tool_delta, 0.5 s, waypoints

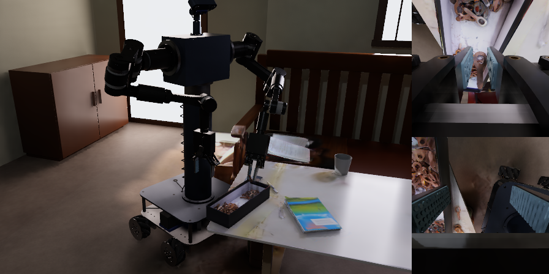R -7 736 1524, 0 100 0, -83 0 56, 77. L 214 766 1549, -21 89 -40, 89 0 -45, 18. Base. Camera 894, 0 34 94, 100 0 0

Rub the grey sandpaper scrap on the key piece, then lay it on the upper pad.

R500500500500500500502 L499503502500500500497 B500499497
